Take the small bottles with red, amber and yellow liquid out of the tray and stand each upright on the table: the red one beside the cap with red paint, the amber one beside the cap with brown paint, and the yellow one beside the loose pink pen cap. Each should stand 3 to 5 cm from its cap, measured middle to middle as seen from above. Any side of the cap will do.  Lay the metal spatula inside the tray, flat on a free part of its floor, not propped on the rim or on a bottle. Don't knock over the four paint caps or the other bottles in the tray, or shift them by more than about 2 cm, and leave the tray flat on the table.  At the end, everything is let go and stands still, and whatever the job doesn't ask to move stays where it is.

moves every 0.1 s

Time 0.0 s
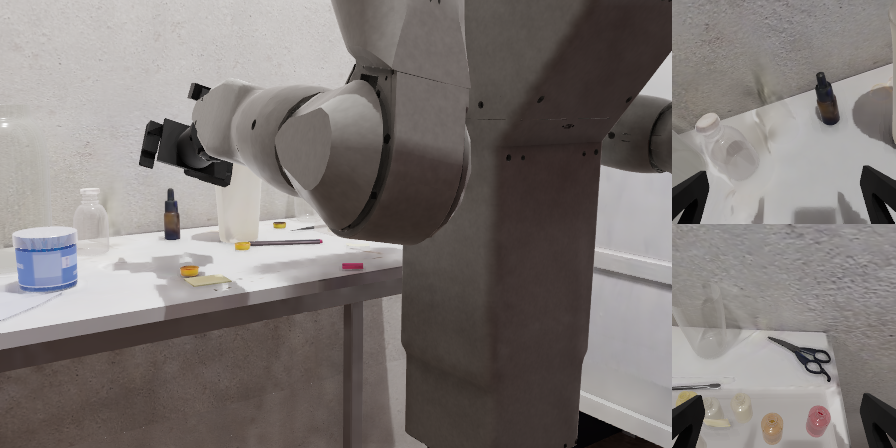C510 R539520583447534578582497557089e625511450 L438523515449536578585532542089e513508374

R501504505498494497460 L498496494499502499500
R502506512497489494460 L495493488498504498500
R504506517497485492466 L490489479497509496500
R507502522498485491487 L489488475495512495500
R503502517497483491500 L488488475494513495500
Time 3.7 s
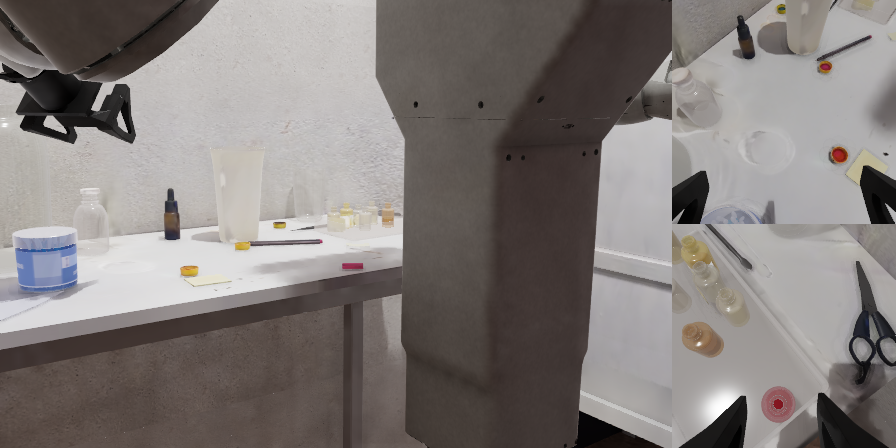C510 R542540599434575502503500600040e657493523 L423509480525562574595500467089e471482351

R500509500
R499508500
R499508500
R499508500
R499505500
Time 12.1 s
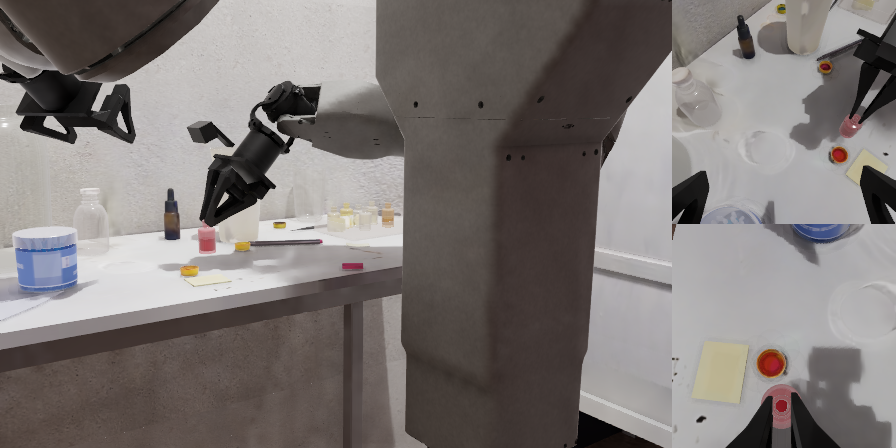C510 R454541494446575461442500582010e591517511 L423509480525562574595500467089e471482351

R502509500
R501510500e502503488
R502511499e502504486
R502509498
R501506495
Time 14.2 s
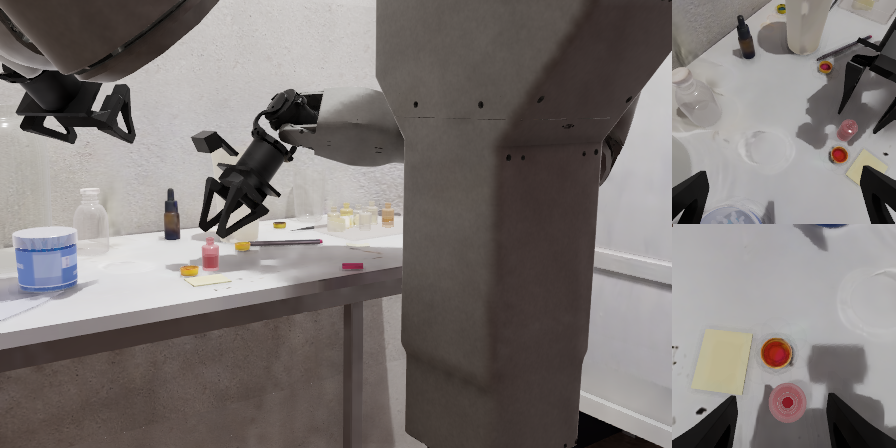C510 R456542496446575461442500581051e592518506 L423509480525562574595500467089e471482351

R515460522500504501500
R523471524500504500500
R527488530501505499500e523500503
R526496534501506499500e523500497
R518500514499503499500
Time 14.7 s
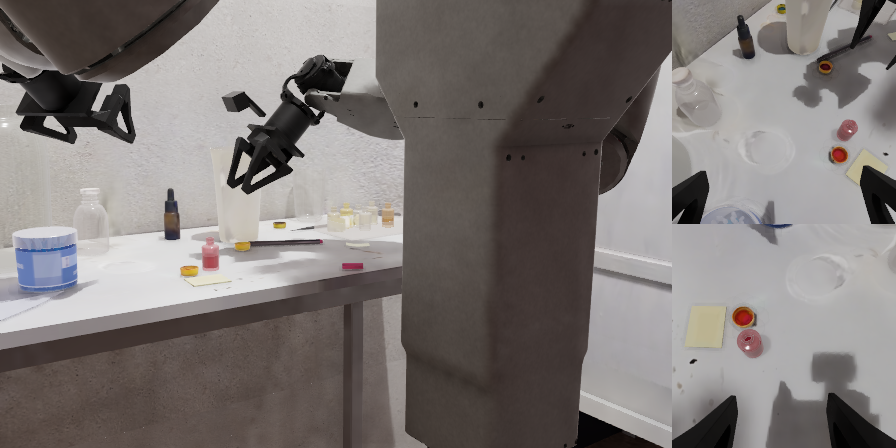C510 R465530510442575467450499586051e599518508 L423509480525562574595500467089e471482351

R518502510499502499500
R521501519499504500500
R526500528500506500500e522501490
R520504522501505499500e515501488
R518505514500504499500
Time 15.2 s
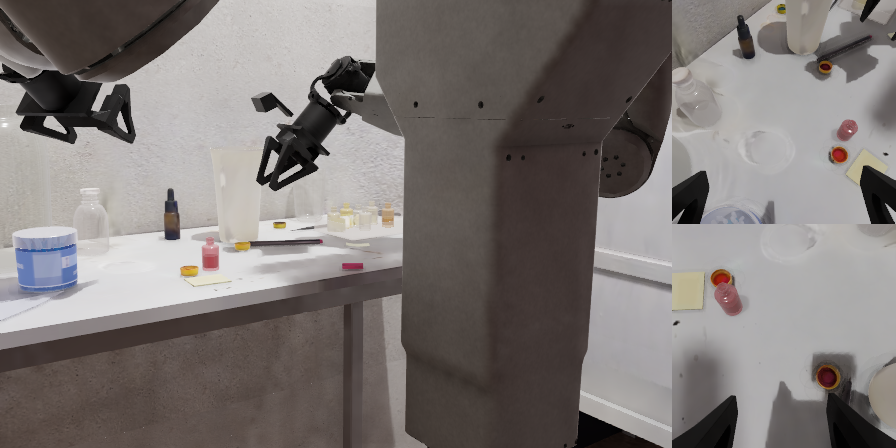C510 R474530521440575472457499590051e607518505 L423509480525562574595500467089e471482351

R520502513499504500500
R526500524499506500500
R520503522500505499500e511501489
R518504519501504499500e509501486
R518502517499505500500
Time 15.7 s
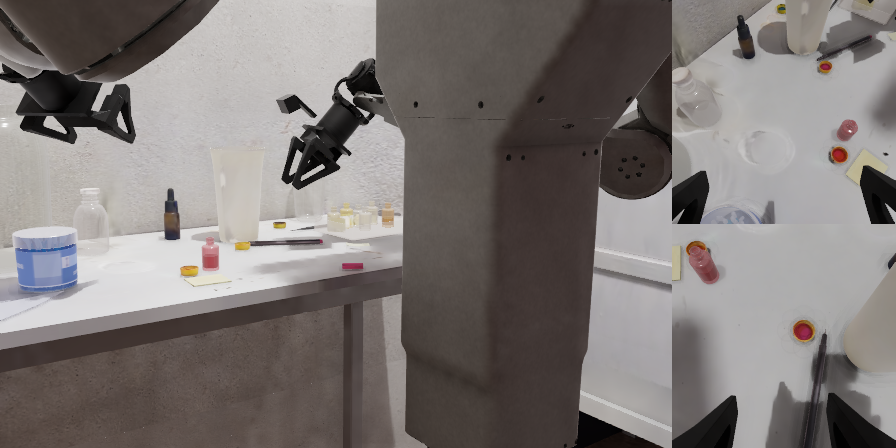C510 R483530531438575477465499594051e613518501 L423509480525562574595500467089e471482351

R523501520498506500500
R517501516500505500500
R518502518501505499500e507500488
R520502520500505500500e506501485
R523501524499507500500
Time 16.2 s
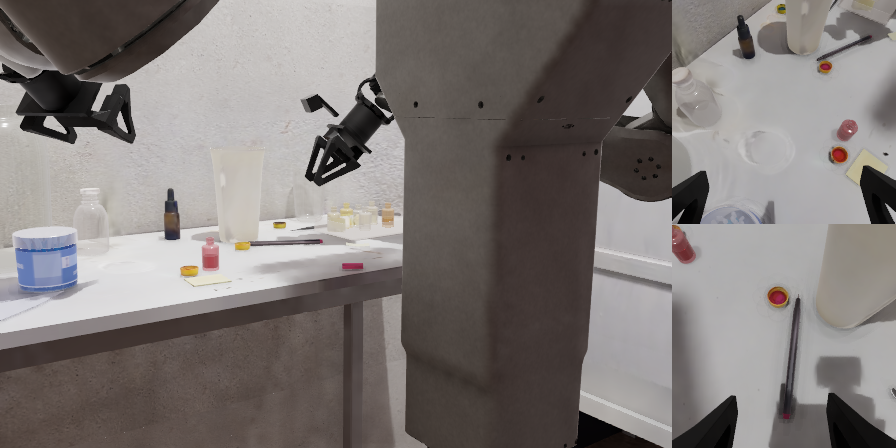C510 R493530542435574483475500597051e617518497 L423509480525562574595500467089e471482351

R515502515500505500500
R516501515500504500500
R520501521499505500500
R525501527500507499500e504500488
R519502519501505499500e499502487
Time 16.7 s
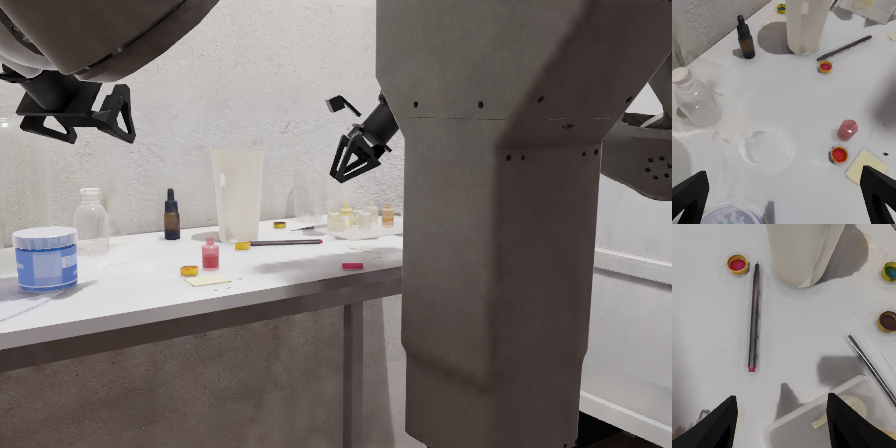C510 R504531555435575491486499599051e621518494 L423509480525562574595500467089e471482351

R515502514500504500500
R514500512498503501500
R523501525499506500500
R518501522501505500500e499501494
R517503518501503499500e498501494
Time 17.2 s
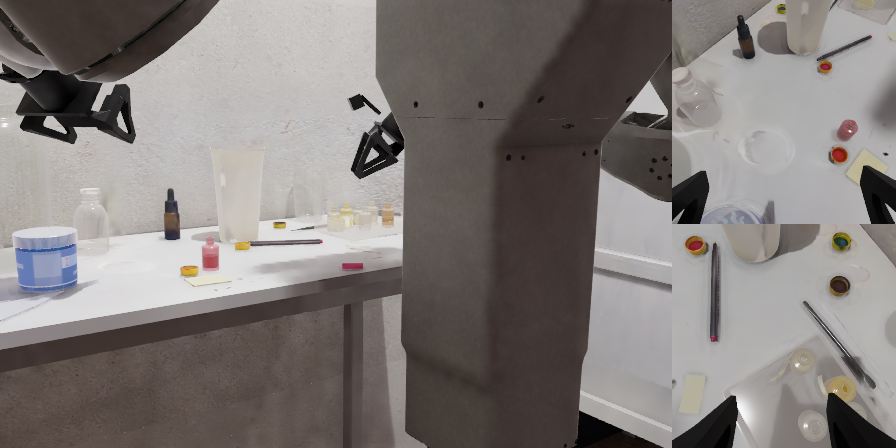C510 R512530565434575497494499600051e621518492 L423509480525562574595500467089e471482351

R518504517499503500500
R521503523499505500500
R524505528500506500500
R521506524500504500500
R518507518500503499500
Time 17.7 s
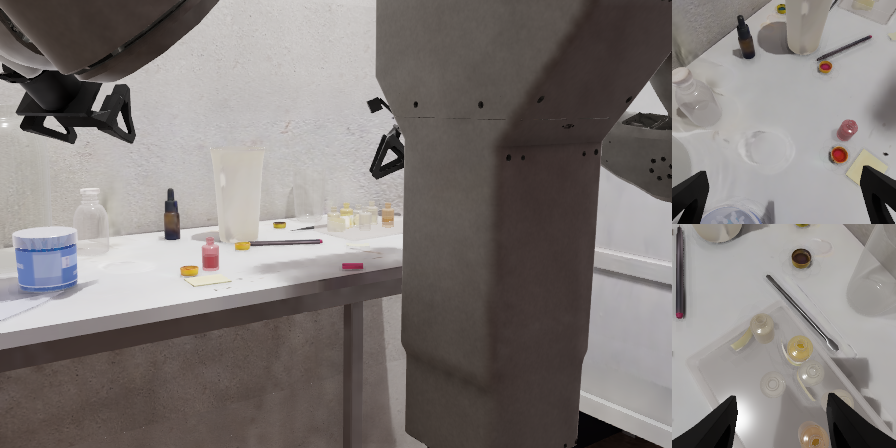C510 R521531576433574501501500600051e621518492 L423509480525562574595500467089e471482351

R511505511
R508505508e494502497
R508506508e492502496
R507506509499502500500
R505505507
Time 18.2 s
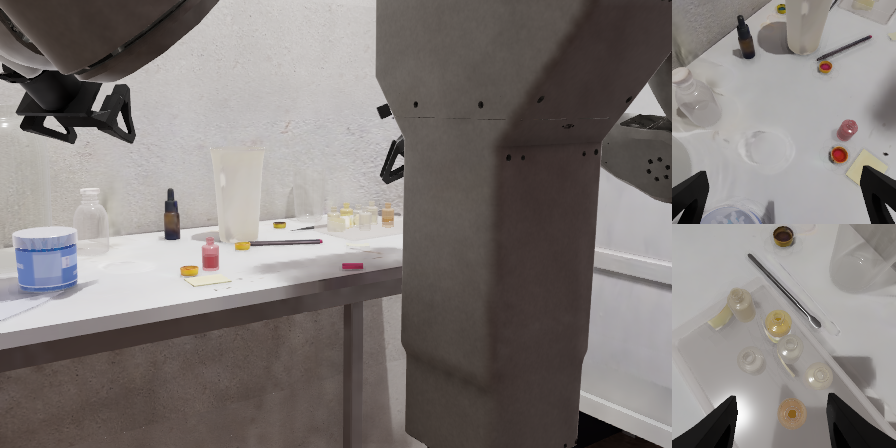C510 R526534580434575501503501600051e621518491 L423509480525562574595500467089e471482351

R505504506
R504505505
R503505505
R502506504
R502505504
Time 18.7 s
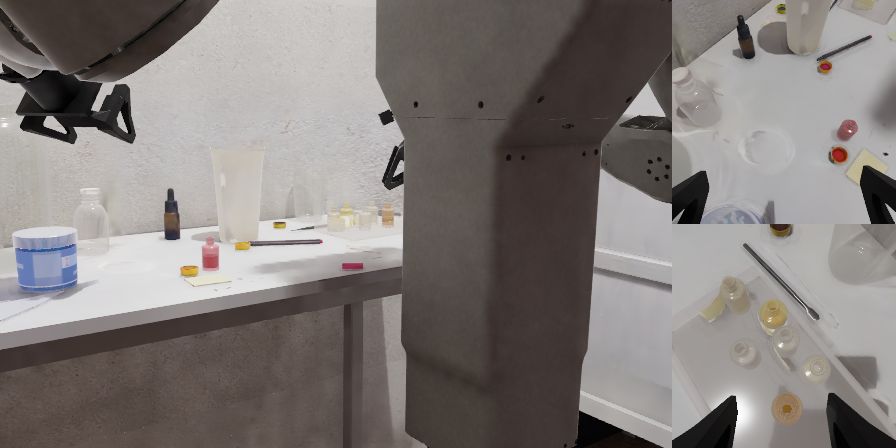C510 R527537581434575501502501600051e621518491 L423509480525562574595500467089e471482351

R501502503e495501497
Re496501497
hold
hold
hold
R500506500501500500490
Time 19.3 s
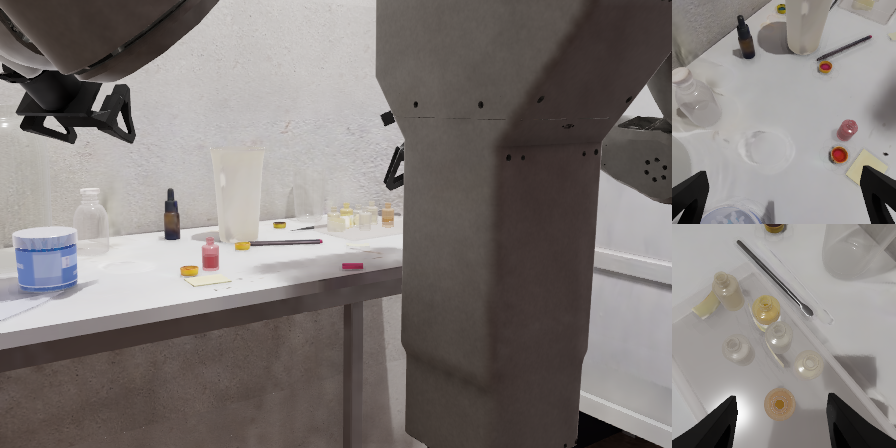C510 R528537582434575502503500600049e620518491 L423509480525562574595500467089e471482351

R499512499500500500490
R499511498499500500495
R499511497
R500511498
R500511498
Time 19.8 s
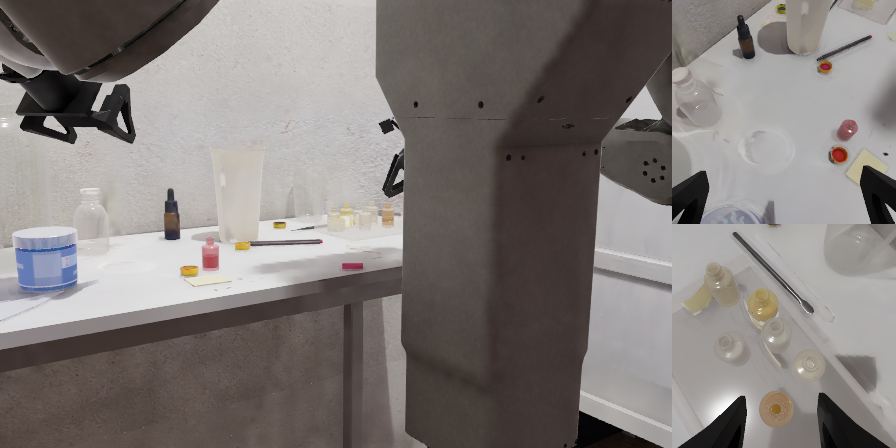C510 R527542583434575502503500600041e619518490 L423509480525562574595500467089e471482351

R500511497
R499509497
R500508498
R500509498
R501508498
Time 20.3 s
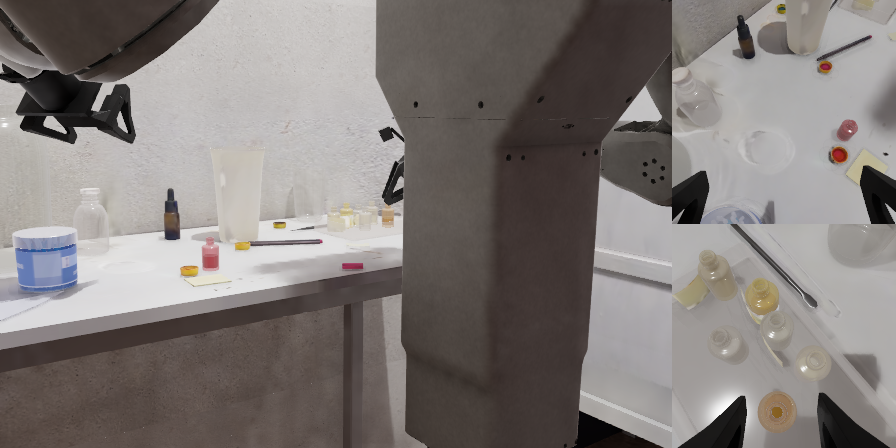C510 R527545582434575502503500600041e618519489 L423509480525562574595500467089e471482351

R500506498
R500503498
R500502498
R500501498
R500501498
R500501498
hold
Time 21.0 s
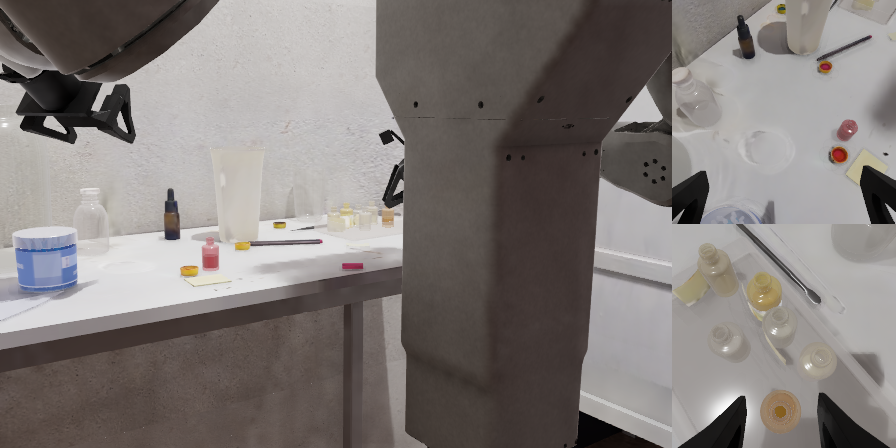C510 R527546582434575501503501600041e618519489 L423509480525562574595500467089e471482351

hold
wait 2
R500500500500500500460
R500500500500500500460
R500500500501500500475
R500500501500500500489
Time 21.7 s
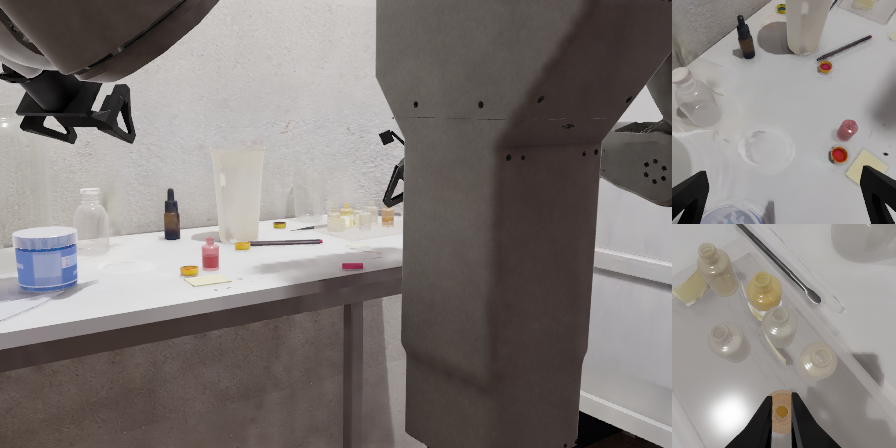C510 R527546582434575502503500600011e618519488 L423509480525562574595500467089e471482351

R500500500500500500490
R500500500500500500490
R500490500
R500480500
R499461501501502500490
R499449502501505500490
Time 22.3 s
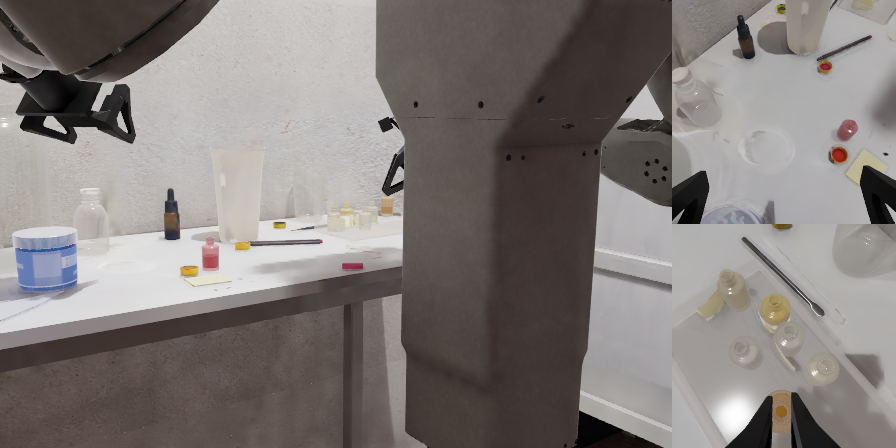C510 R526538580434575501505502600011e618519489 L423509480525562574595500467089e471482351

R485457504502506500490
R472473505502506500490
R465483503500507500490
R476489499499504501490e468505495
R476493502501505501490e462505490
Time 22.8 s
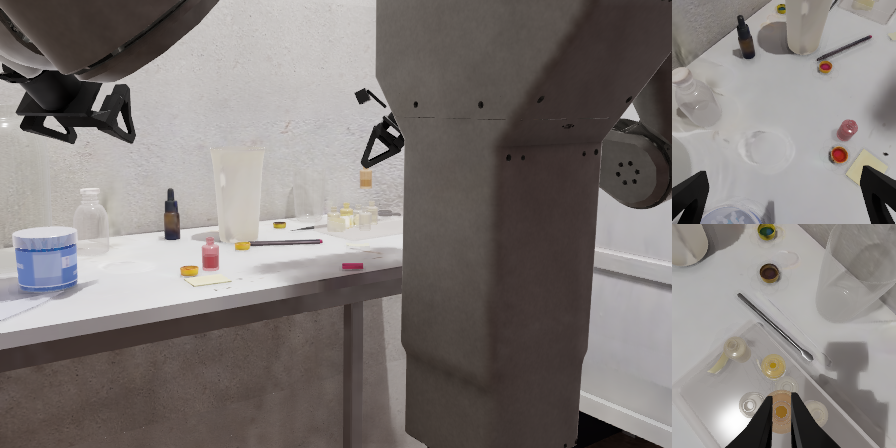C510 R516527581435576509515500599011e608520491 L423509480525562574595500467089e471482351

R470495504501507501490
R460496499499507502490
R471494499499504502490e460501489
R474498503500506501490e457500485
R469501503500508501490
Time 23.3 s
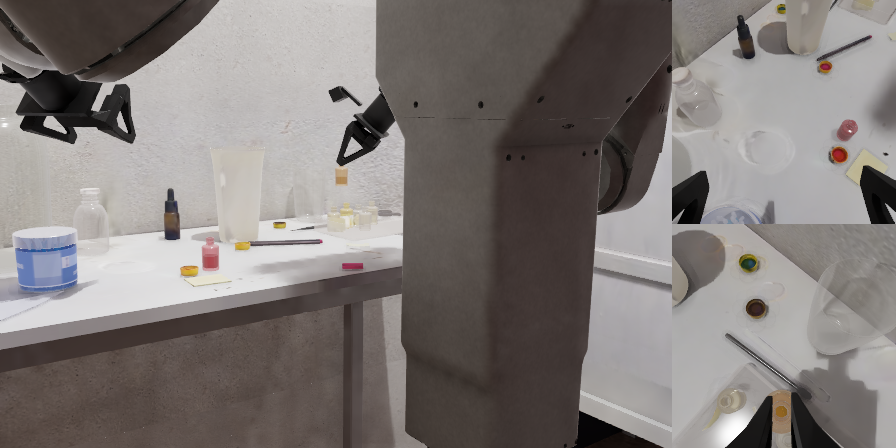C510 R503527583437576518526499596011e590521486 L423509480525562574595500467089e471482351

R460504499500507501490
R472499497499503501490
R478505501499504501490
R482511505500505500490e473495488
R488511504500504499490e485497494 Le500500500
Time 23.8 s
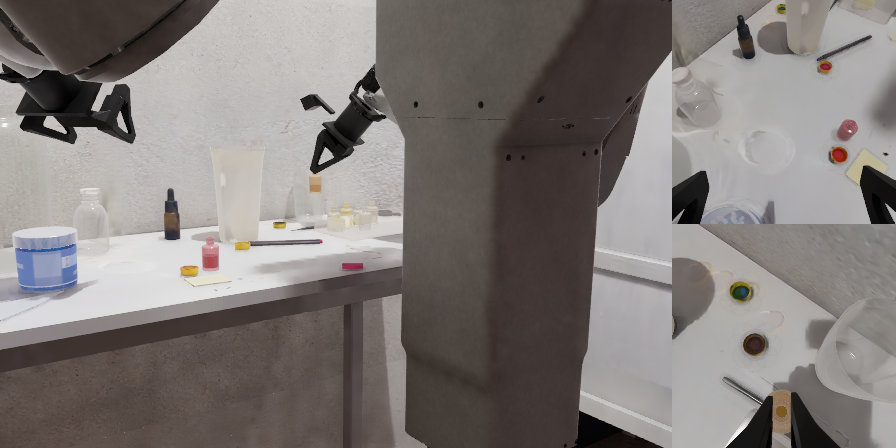C510 R490531583439576523535500594010e578519481 L423509480525562574595500467089e471482351

R482506496499501501490
R488501499
R499502506e501500503 Le500500500
R499506503500502500490
R497511503
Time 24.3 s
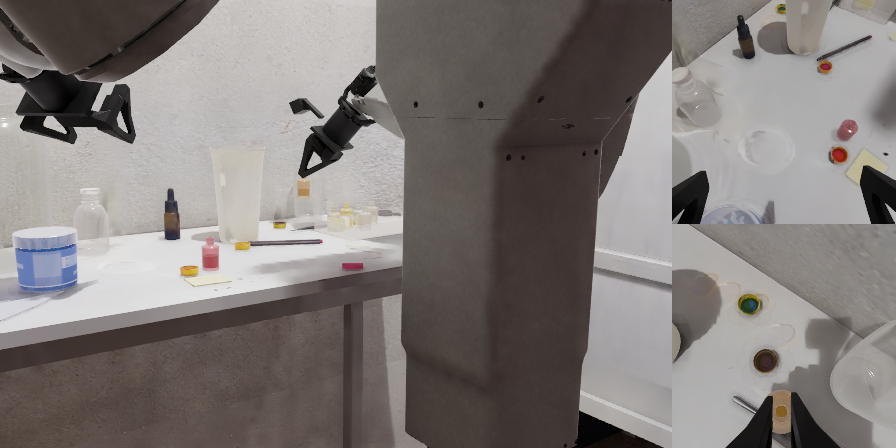C510 R486533582438575524536500593010e575519480 L423509480525562574595500467089e471482351

R497509501e503501501 Le500500500
R495507499
R497506500501501500490
R499508502
R500506502
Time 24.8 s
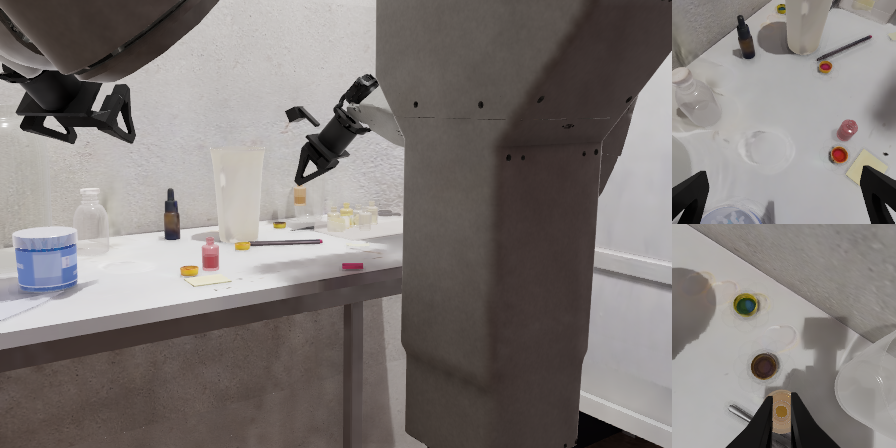C510 R484536582438575524536500593010e574519480 L423509480525562574595500467089e471482351

R499506499
R499507500
R499508500
R500508500e505501502
R501504500e506501503
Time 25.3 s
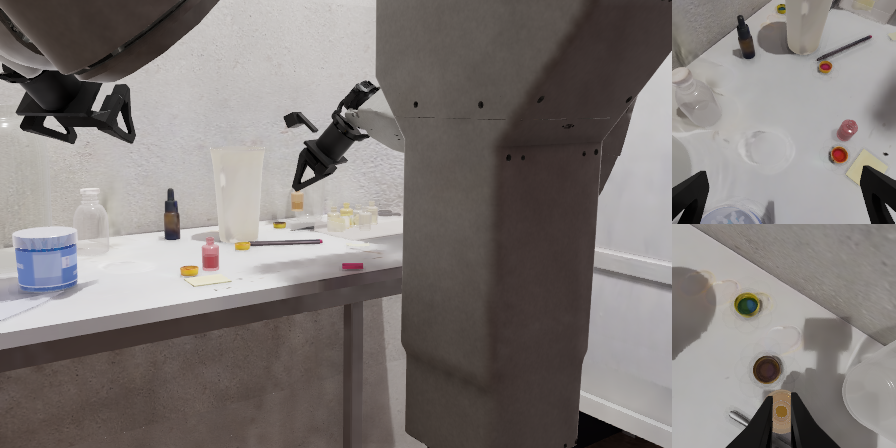C510 R482538582438574524537500593010e574518479 L423509480525562574595500467089e471482351

R502503501
R503502502
R502501501
R502501501
R502501501
R502501501
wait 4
R502505498500495500490
R503509497500490500490
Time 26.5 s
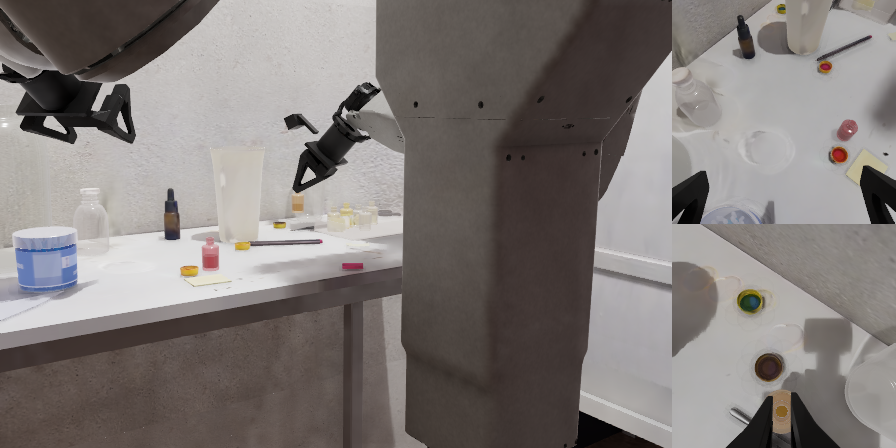C510 R483540581437574521532501595010e576519480 L423509480525562574595500467089e471482351

R504512499500489499490
R503511502500492499491
R500506503501494500490
R499504503501495501491
R498504501500497501490
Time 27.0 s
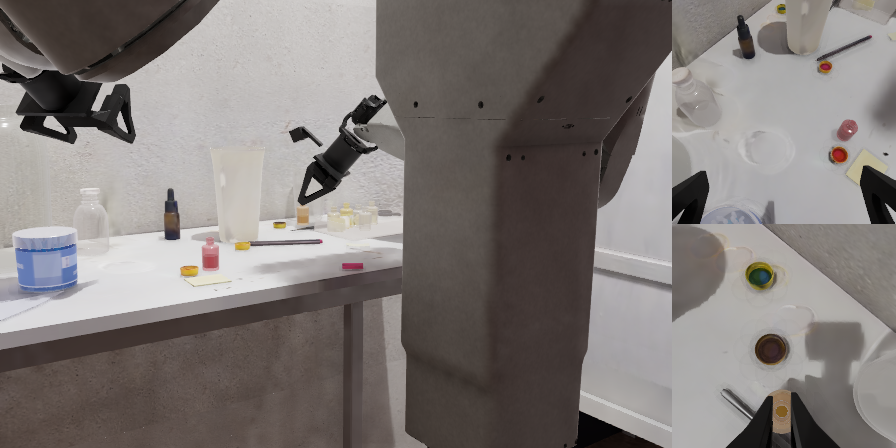C510 R485546581436575514521500598010e582520486 L423509480525562574595500467089e471482351

R498505501
R498505500e504500504
R497502500e504500504
hold
hold
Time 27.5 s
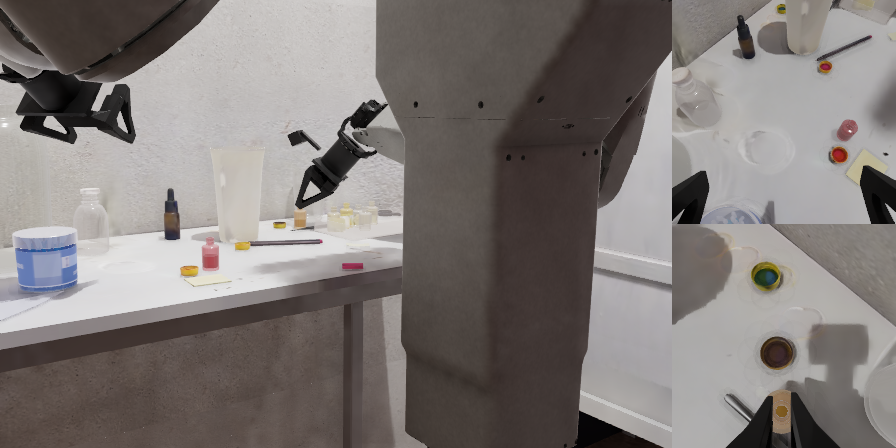C510 R484547580435575513520501598010e583520486 L423509480525562574595500467089e471482351

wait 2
R500499501501500500530
R500499501501500500530
R500499500500500500524
R500499500500500500505
R501488501
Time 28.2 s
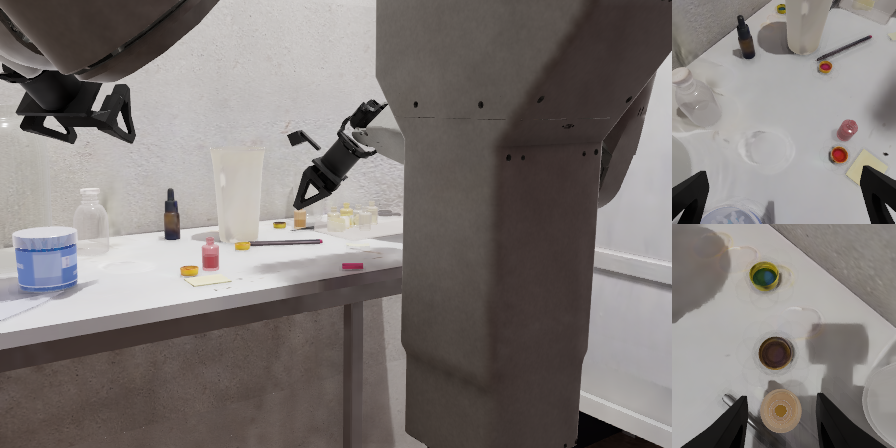C510 R484547580435575513520501598039e583520487 L423509480525562574595500467089e471482351

R502479501
R506473503500493501500
R508474504500487502500
R513483508501484501500
R514491511502483501500
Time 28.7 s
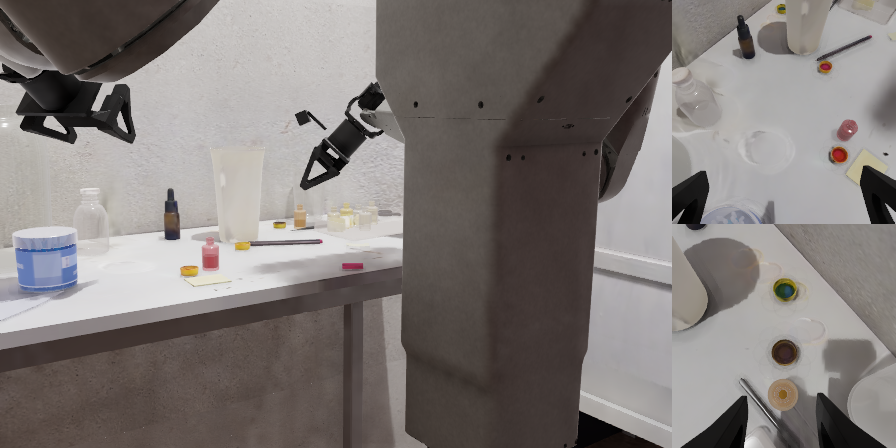C510 R487537580432573500501502600039e590520497 L423509480525562574595500467089e471482351

R511495507501481501500
R511497506500481501500
R509497505500481501500e510493532
R509498505500481501500
R509499505500480501500
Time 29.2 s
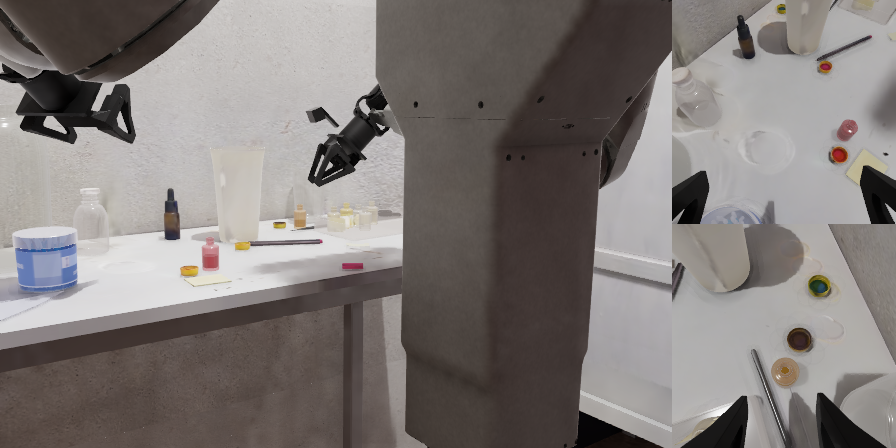C510 R492536582434571475467502594039e596517513 L423509480525562574595500467089e471482351

R509499505500480501500
R510499507500481501500e514486539
R509499506500482502500e517484540
R514501508501481501500
R515502511501481501500
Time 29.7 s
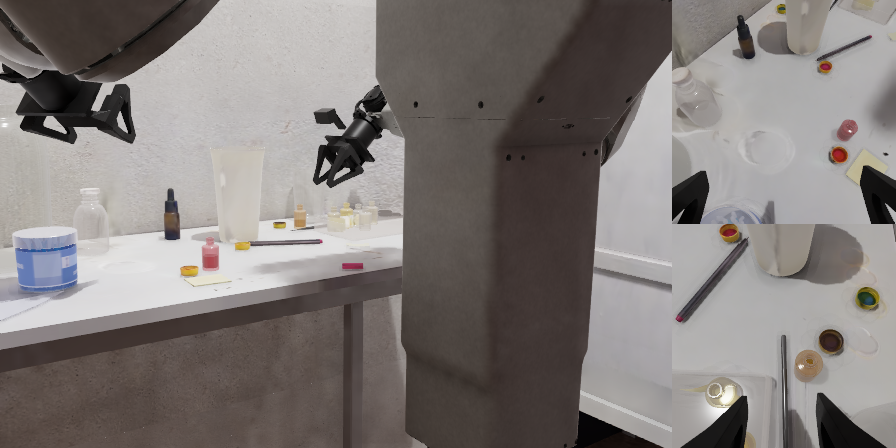C510 R497536582445569453436501577039e601511529 L423509480525562574595500467089e471482351

R511503509500485501500e510482533
R507503505500489501500e514482531
R511505506501491499500
R511503510501495499500
R505504505e512488517
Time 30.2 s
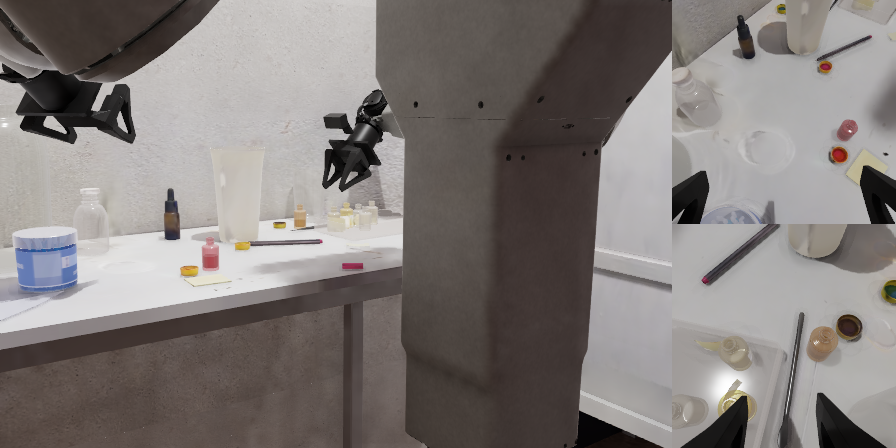C510 R501539584453568444424501565039e605505540 L423509480525562574595500467089e471482351

R502505501e515487517
R505507503
R506504508
R503503504e506494507
Re505495507
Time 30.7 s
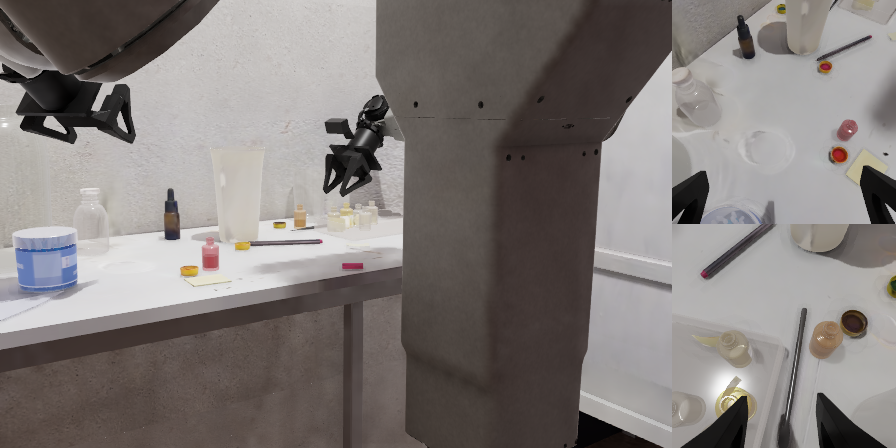C510 R501541584453568444423501564039e609502544 L423509480525562574595500467089e471482351

hold
R500498502
hold
hold
hold
R500505503500499500476
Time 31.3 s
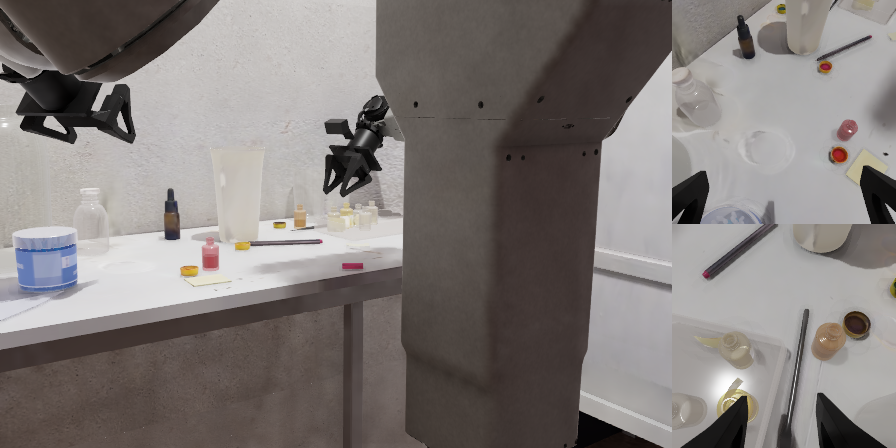C510 R501541584454568444423501564033e609501545 L423509480525562574595500467089e471482351

R500509505500499500476
R499514507499500500488
R499516505e501493509
R497515502e503492510
R500507502
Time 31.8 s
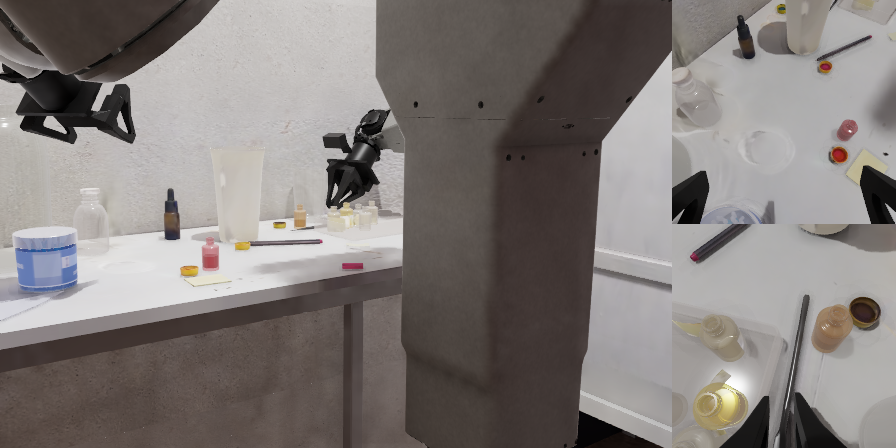C510 R501548585454568442423502563014e608499547 L423509480525562574595500467089e471482351

R502503507
R502505505
R500509500e503496505
R500509498e504495505
R501505500
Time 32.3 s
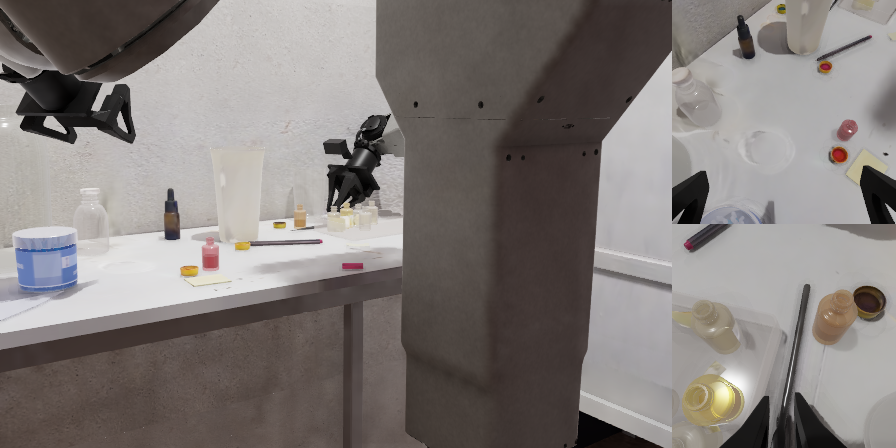C510 R501551585454568442423502563014e609498549 L423509480525562574595500467089e471482351

R501503504
R500505503
R500504501
R500503500e503497504
Re503496504
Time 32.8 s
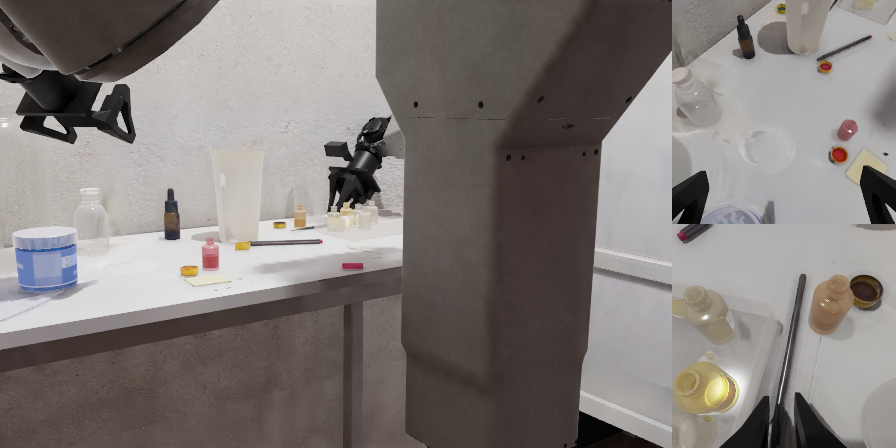C510 R501553586454568443423501564014e609497550 L423509480525562574595500467089e471482351

hold
R501499502
R501500502
hold
hold
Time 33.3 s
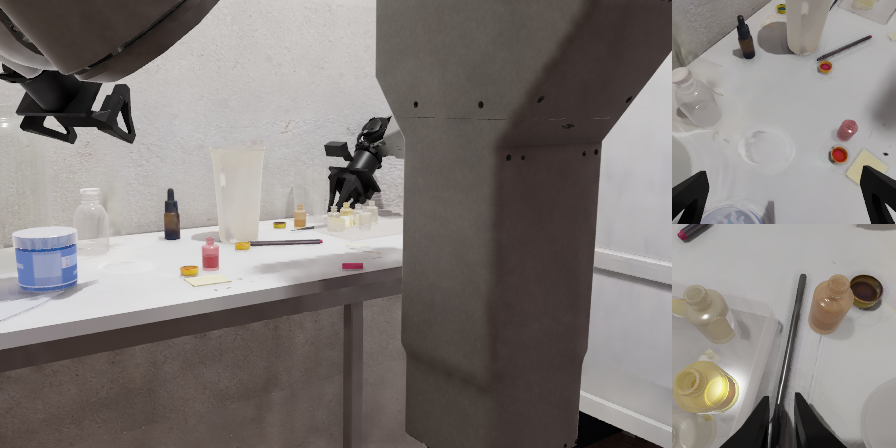C510 R501553587454568443423501564014e609497550 L423509480525562574595500467089e471482351

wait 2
R500503499
R500506499
R501509498
R500507497
R500506498
R499507498
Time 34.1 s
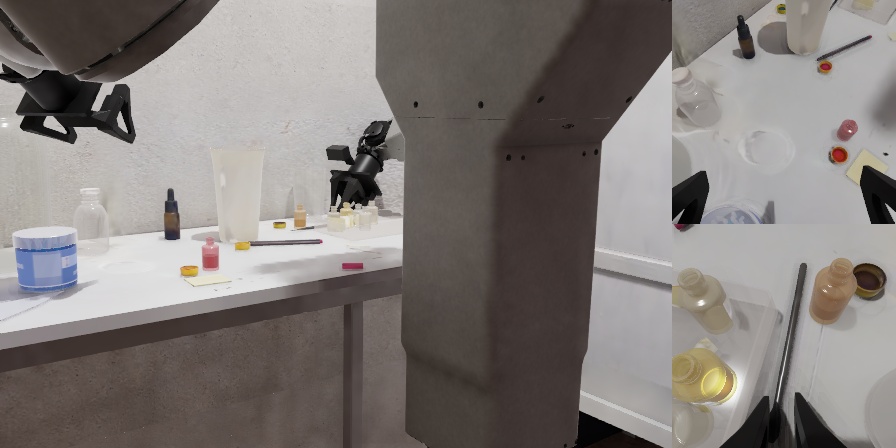C510 R502555588453568444423501564014e609497550 L423509480525562574595500467089e471482351

R499508498e501498503
R498506497e501497503
R499503499
R501502500
R501502499
